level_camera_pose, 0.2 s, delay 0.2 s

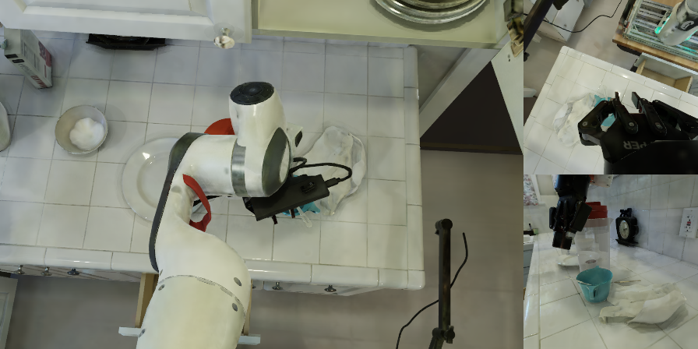R 46 1004 199, 18 91 -38, -94 5 -33, 35. Camera 1378, 0 96 27, 100 0 0
R511751300518591462406505467035

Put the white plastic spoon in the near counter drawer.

R521758303519586453406501465036
